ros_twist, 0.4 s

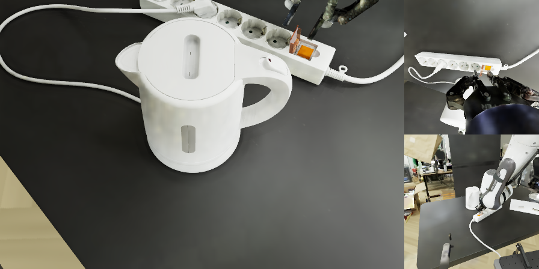R 560 185 80, 36 -5 -93, -32 93 -17, 37. Camera 940 382 539, -30 -32 -90, -73 68 0

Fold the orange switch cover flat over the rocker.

twist: {linear: {x: 0.000, y: 0.000, z: -0.001}, angular: {x: 0.00, y: 0.00, z: 0.00}}
gripper: {position: 0.038}
